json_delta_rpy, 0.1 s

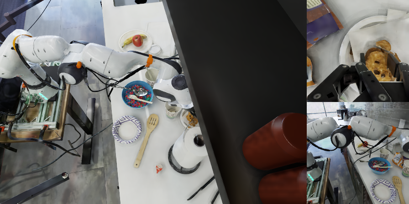R 847 -243 41, 33 1 -95, 49 -86 16, 41. Camera 600 -656 1010, 4 45 -89, 100 -6 1

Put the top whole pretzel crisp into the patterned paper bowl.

{"arm": {"position": {"x": -0.9, "y": 0.0, "z": 17.2}, "grip": 0.46}}
